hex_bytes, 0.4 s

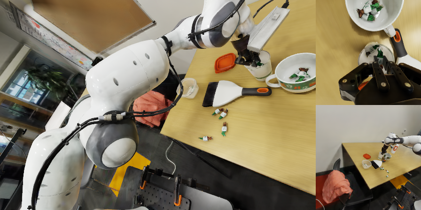R 30 531 493, 1 100 0, -80 0 -60, 17. Camera 636, -54 59 61, 74 67 0

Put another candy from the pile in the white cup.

7FC8018A27F27FF7F7FF3
